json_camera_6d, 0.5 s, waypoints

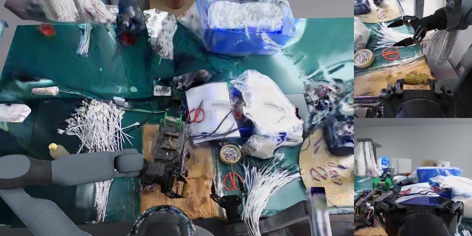R 198 244 1132, -10 -83 55, 100 -8 5, 103. L 31 295 1127, 66 47 58, -24 87 -44, 60. Camera 1273, 0 -46 -89
{"right": {"position": [0.198, 0.244, 1.132], "rotation": [-0.004, -0.551, -0.834, 0.995, -0.085, 0.051], "gripper": 0.103}, "left": {"position": [0.031, 0.295, 1.127], "rotation": [0.712, -0.152, -0.685, -0.236, 0.867, -0.438], "gripper": 0.060}}

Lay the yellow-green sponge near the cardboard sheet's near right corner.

{"right": {"position": [0.198, 0.244, 1.132], "rotation": [-0.004, -0.551, -0.834, 0.995, -0.085, 0.051], "gripper": 0.103}, "left": {"position": [0.130, 0.371, 1.194], "rotation": [0.728, -0.221, -0.649, -0.143, 0.877, -0.458], "gripper": 0.019}}
